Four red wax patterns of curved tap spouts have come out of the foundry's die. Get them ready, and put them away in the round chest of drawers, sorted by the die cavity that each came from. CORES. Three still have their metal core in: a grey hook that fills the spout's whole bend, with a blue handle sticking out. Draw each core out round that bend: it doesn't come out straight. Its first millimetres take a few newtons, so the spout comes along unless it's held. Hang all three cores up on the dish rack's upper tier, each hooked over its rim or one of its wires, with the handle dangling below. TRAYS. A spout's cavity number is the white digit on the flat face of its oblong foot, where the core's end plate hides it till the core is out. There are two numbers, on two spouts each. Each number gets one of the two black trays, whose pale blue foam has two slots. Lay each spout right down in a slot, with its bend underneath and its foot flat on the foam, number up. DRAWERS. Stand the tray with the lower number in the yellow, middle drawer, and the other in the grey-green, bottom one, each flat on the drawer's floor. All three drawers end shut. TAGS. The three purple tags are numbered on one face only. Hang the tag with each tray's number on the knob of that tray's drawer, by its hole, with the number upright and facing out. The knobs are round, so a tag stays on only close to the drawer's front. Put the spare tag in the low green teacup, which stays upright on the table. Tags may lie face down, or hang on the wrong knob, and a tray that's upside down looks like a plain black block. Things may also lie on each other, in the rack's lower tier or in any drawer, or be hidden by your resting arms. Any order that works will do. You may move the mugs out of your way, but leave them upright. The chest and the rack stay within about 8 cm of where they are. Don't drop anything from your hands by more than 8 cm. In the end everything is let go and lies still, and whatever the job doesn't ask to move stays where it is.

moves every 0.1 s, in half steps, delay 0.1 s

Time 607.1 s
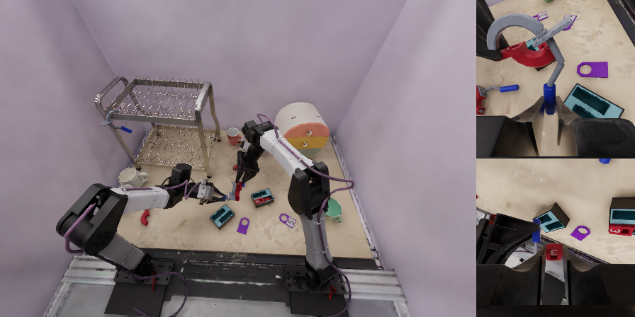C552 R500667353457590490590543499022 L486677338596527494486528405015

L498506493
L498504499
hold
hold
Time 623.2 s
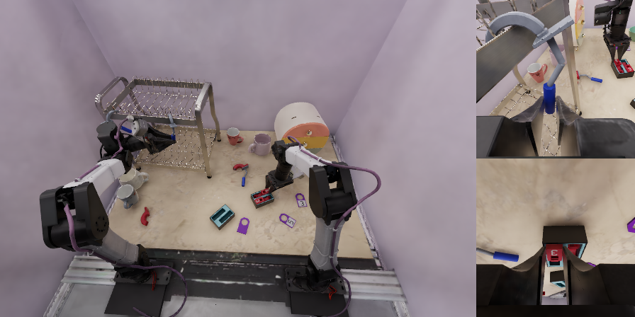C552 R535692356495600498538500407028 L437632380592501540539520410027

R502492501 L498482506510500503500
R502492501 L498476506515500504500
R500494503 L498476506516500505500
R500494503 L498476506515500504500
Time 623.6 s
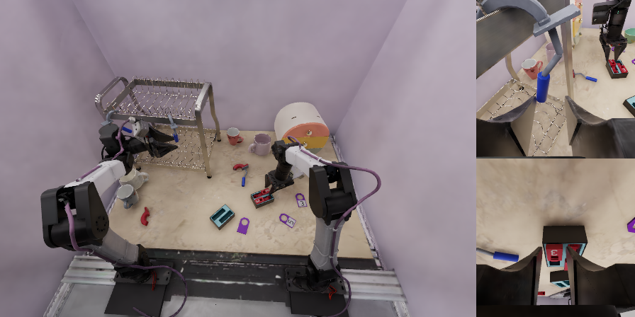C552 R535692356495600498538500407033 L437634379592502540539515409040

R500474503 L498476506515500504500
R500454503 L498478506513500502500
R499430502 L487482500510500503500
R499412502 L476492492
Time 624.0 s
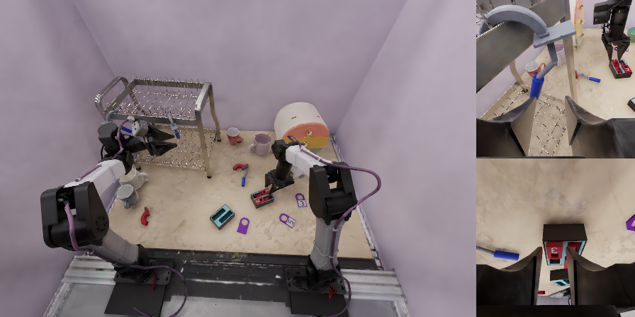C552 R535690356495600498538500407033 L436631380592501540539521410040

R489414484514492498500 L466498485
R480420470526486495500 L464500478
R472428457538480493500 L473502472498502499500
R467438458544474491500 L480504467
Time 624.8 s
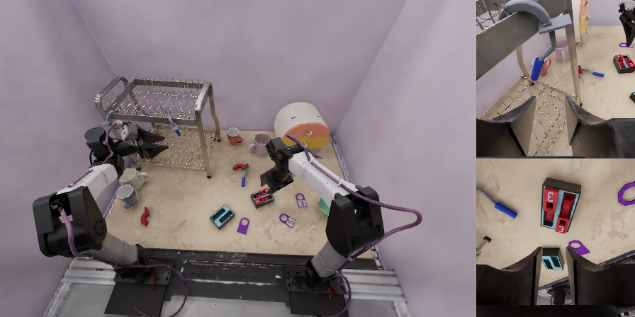C552 R528673346496598521552520417033 L429631376589501545544521413040

R480466503545484494500 L558562459464476501500
R483468502545484494500 L560576467459474504500
R482468501545484494500 L558584476457472508500
R484470498540486493500 L558584476458472509500
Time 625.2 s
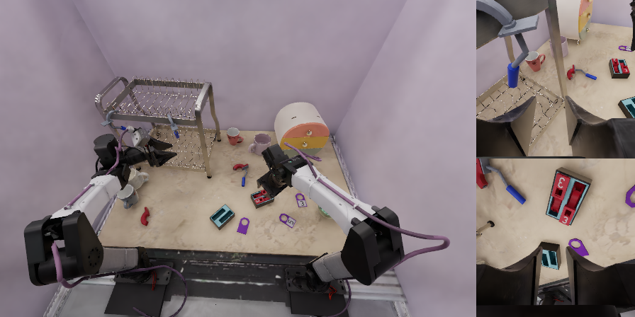C552 R525669342495592538560533428033 L438635370584507553552514416040

R481462498544484495500 L565582474458474513500
R481462498546486495500 L562576477458470516500
R484468498544486495500 L557572478461472516500
R481464496545486496500 L560572477460470517500
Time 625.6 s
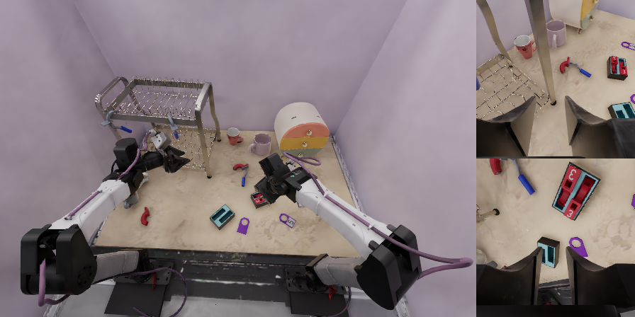C552 R522665337492585551567543439033 L450643367579520559559505419040

R480458500547488498500 L558568479460468520500
R483462500542488497500 L554560481461470518500
R481460498545488496500 L560552483464468518500
R482458497547488498500 L558550493466464519500
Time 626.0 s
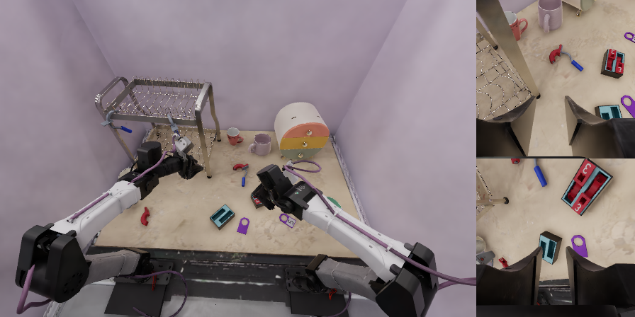C552 R518661333487576563572551453033 L462650363571536561565500424040

R484464498544490498500 L552550494467466518500
R481456496547488500500 L554556491466466519500
R481452496550488500500 L551558496464462521500
R482458497543490500500 L540548497470466517500
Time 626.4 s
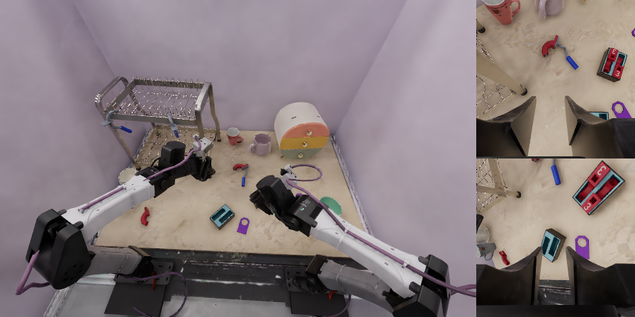C552 R516658329481566573576557469033 L473656363560550563574497432040

R482452494547490500500 L545554496468464516500
R479448494549490502500 L541562498466462519500
R482458494542492501500 L534550498471466516500
R482452491545492504500 L540558500468468516500
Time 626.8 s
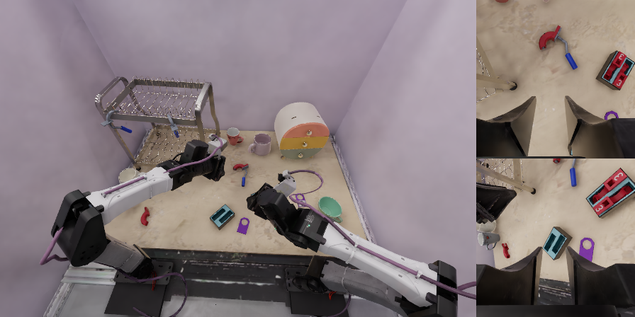C552 R512654324472551582579560489033 L484663365545564562583495445040

R481446488548492503500 L537566498467464518500
R486456489540492503500 L529552502472470514500
R485448484542492504500 L537562498471468516500
R488442483545494506500 L532568494467466518500
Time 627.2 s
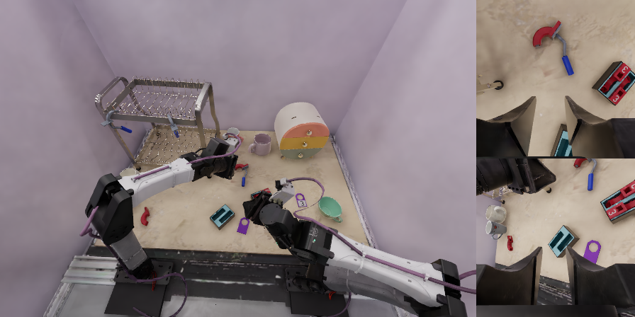C552 R509650321466539586580560504033 L490670367535573558589494455040

R486452482539494504500 L530554497474470515500
R493462492528500506500 L535562494472470517500
R502468511520506507500 L525564484472470517500
R503480512512508507500 L528554489475470516500
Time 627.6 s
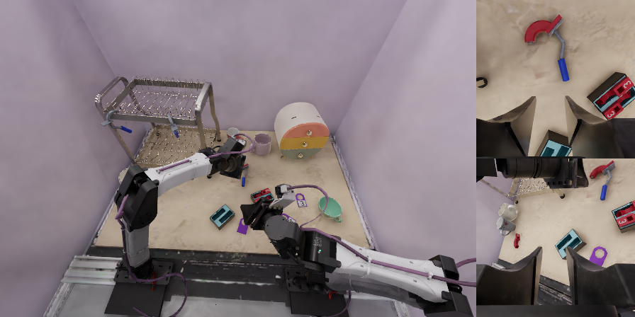C552 R507645317461526588578559518033 L498678370523582552595494468040

R501486508509506504500 L518546483479476514500
R501488508508506506500 L508542476481480516500
R502488507508506506500 L504536475484482515500
R501490506506504505500 L506532479485482514500
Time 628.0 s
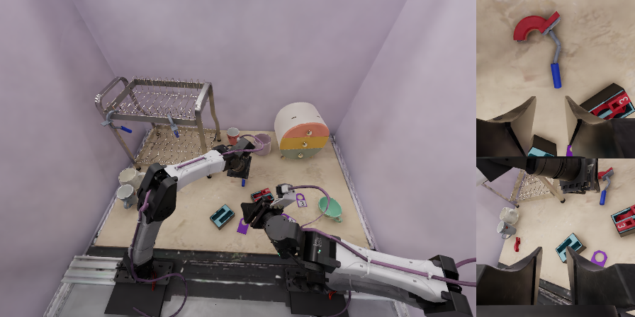C552 R508645318462524589578559518033 L502683371516586548597495476040

R499492502 L506532479488484513500
R499492502 L501532476488486513500
L498530476489488514500
L501526478490490513500
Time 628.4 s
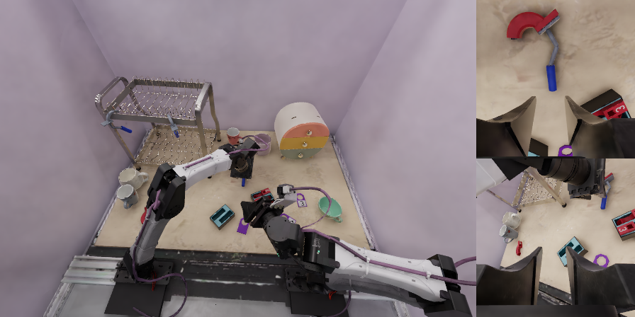C552 R507643318463521590577561518033 L504686371511589544598496483040

L503526480490490513500
R500504500 L498524479492490511500
R500504500 L494520478492492511500
R500504500 L490516477494494511500
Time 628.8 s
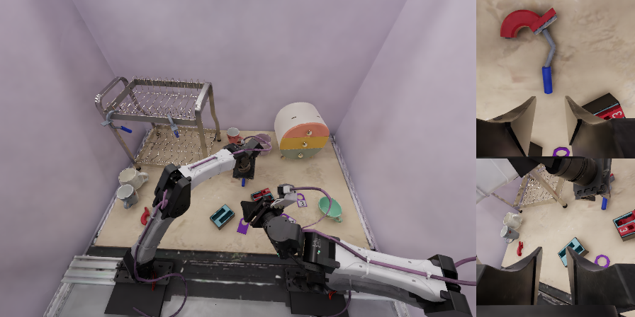C552 R508643318463520590577561518033 L506688371509590542599497486040

R500504500 L490510480496496509500
R500504500 L492510481497496510500
R500504500 L492510481497498510500
R500504500 L493510482497498508500
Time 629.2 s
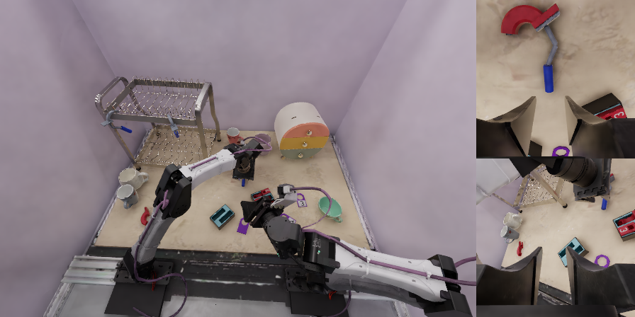C552 R508643318463520590577561518033 L506688370507590542599498487040

R500504500 L496508489
R498504499 L495506496
R500504497 L494506501
R500504497 L496504502
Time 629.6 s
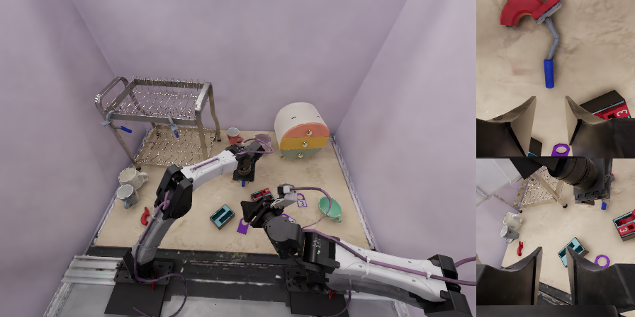C552 R508643318463520590577561518033 L505689368505591541599501488040

hold
hold
hold
hold
hold
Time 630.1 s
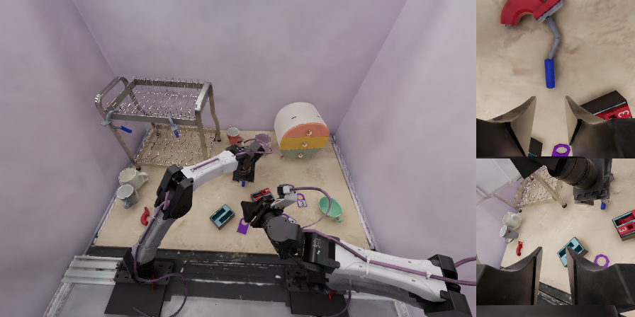C552 R508644318463521590578560518033 L505689368504591541599501488040

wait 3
L498510506502498497500
L498522513505496494500
L496530519505494494500
L496524529509492492500
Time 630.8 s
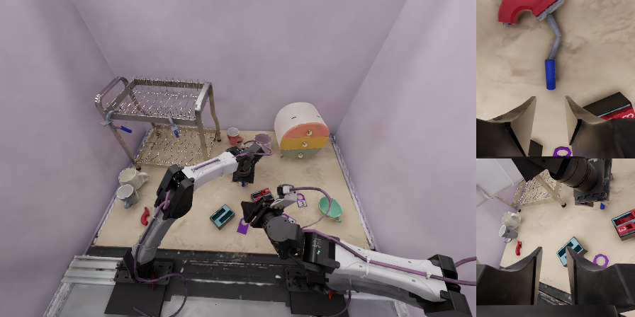C552 R508644318463521590578560518033 L504693367503592540599502488040

L502512537510492490500
L501514536510492490500
L502516531508494493500
L501522526504496495500
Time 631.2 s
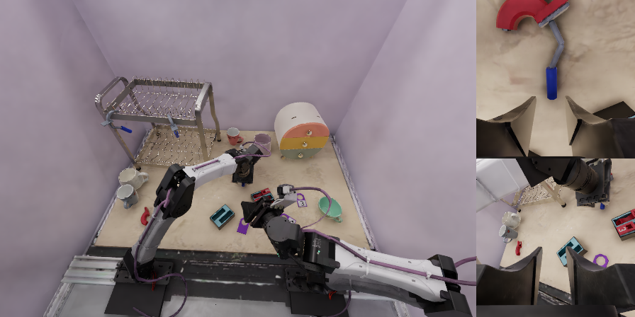C552 R508644318463521590578560518033 L505696370505590543599499490040

L499518522
L499518522
L499514522
L503512522504498495500
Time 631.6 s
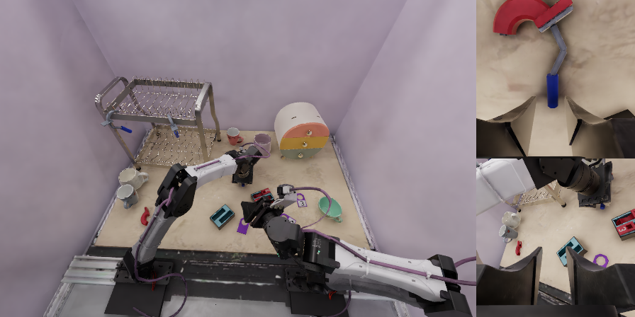C552 R508644318463521590578560518033 L504699371505591542600500490040

L507504518
L509500514502500497500
L510498513
L509498512
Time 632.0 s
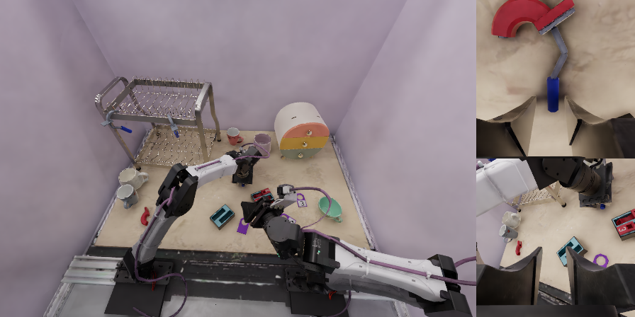C552 R508644318463521590578560518033 L504700372505590543600499491040

L506498509
L504498508
L504498508
L504498508
L502498507
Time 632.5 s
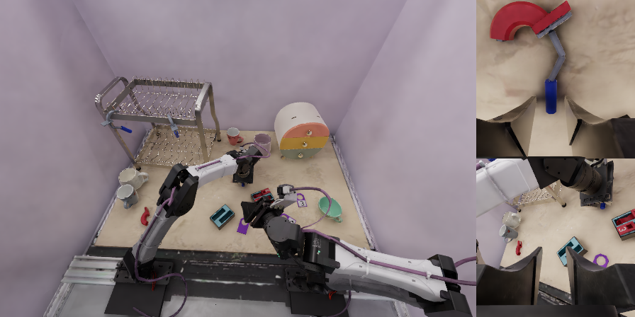C552 R508644318463521590578560518033 L505700373505590543600499491040

L502498507
L502498504
L502498504
hold
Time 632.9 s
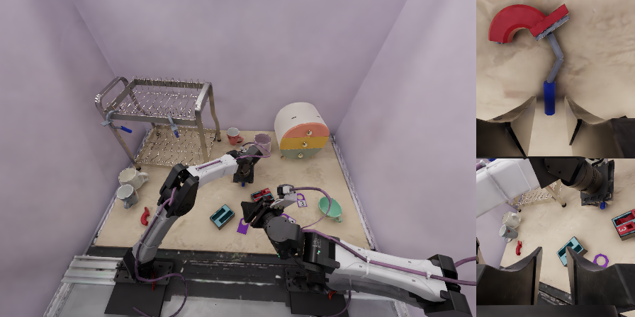C552 R508644318463521590578560518033 L505700373505590543600499491040

hold
R500500500500500500516 L499498502501500498467
R500504500498500499516 L499500502501500498467
R498504499498500499512 L500500500501500498477
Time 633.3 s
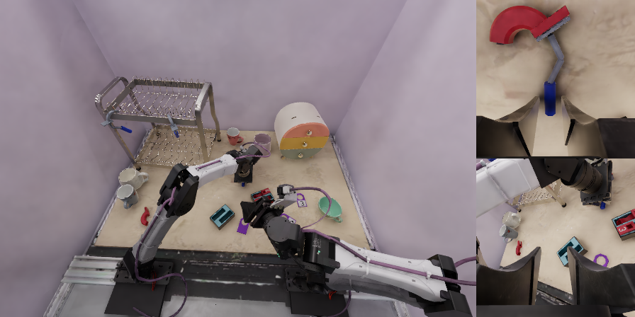C552 R508644318463521590578560518043 L505700374505590543600499491023

R500504500 L501500498500500500494
L501482498500500500494
L501466498500500500494
L501448498
